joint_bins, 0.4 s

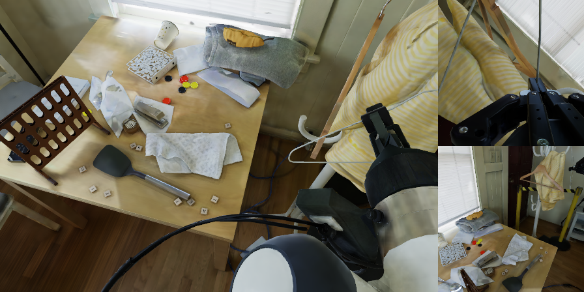R joints 66 -52 -66 -131 -10 171 10, 630 -72 557, 85 45 -29, -12 69 71, 3. Camera 301 -46 868, 41 31 -85, 62 -79 1

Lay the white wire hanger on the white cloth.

110 121 142 120 128 119 131 0
